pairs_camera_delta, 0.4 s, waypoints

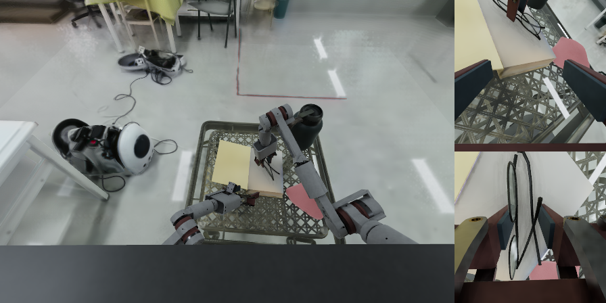R 170 48 871, 18 43 88, 86 -50 7, 29. L 82 150 749, 65 -7 76, 75 17 -63, 78. Base. Head 0 55. Camera 810, 0 -58 -82

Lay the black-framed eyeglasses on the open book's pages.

R: position x=+0 y=+8 z=+8 rotation rx=-0.1 ry=+0.4 rz=+0.4 grip=+22 | L: position x=+0 y=+0 z=+0 grip=+1 | base forward=+0 left=+0 turn_left=+0.0 | head pan=+0.0 tilt=-0.1
